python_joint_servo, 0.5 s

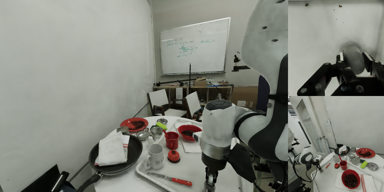R joints 15 28 2 -147 -16 174 35, 402 149 55, 1 -1 -100, 2 100 -1, 37. Camera 396 562 527, 55 -80 -25, -83 -55 -7
arm.servo_j([0.261, 0.481, 0.043, -2.559, -0.273, 3.031, 0.607])
arm.gripper.move(0.037)

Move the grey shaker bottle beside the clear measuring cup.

arm.servo_j([0.210, 0.389, 0.095, -2.596, -0.256, 2.963, 0.587])
arm.gripper.move(0.000)
